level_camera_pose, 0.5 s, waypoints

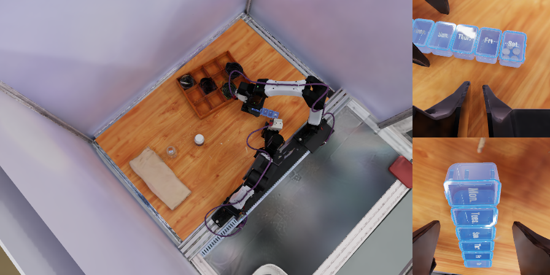R 291 1438 523, -1 100 0, 32 0 95, 73. L 341 1426 436, 11 28 95, 99 2 -12, 9. Camera 1467, 1 97 24, 100 -1 0
R573859381499600500532500595073 L585857359511528595599502488009

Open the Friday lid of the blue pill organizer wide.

R575862380502600499532500595072 L587859362512527595599500487000
